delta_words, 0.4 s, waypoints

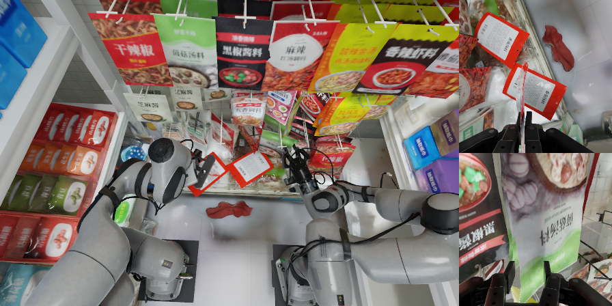R 286 944 515, -38 -26 89, -92 1 -39, 40. L -122 866 370, 14 95 26, -43 30 -85, 6. Camera 1277, 1 89 45, 100 -1 0

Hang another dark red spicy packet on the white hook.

R left 21 up 1 near 26 tipnear 1 ccw 11 close 1 L right 0 tipaway 0 close 6
